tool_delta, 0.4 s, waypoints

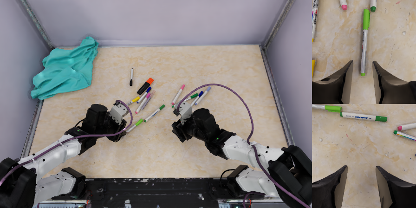R 64 892 395, -63 52 57, 66 -2 75, 51. L -173 908 391, 52 68 51, 72 -3 -69, 31. Camera 969, -3 87 49, 100 3 0

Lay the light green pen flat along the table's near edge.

R525443522544495442499 L490502505496494508499
